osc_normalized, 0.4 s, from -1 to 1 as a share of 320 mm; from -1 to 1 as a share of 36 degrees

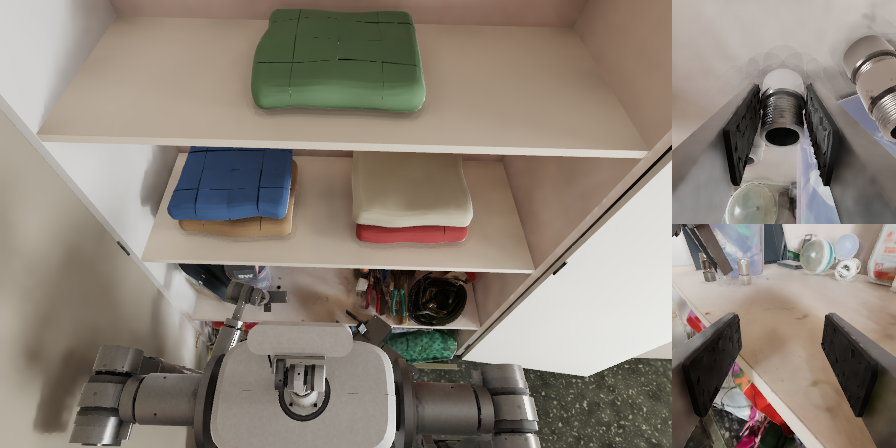R 403 -83 44, 64 75 -17, 76 -65 1, 49. L 485 210 38, 39 1 -92, -4 100 -1, 26. Camera -130 -50 1470, 57 1 -82, 3 -100 1

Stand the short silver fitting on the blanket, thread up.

[0.000, 0.000, 0.000, 0.000, 0.000, 0.000, -0.04, -0.022, -0.128, 0.035, -0.091, -0.152, -0.081, 0.67]
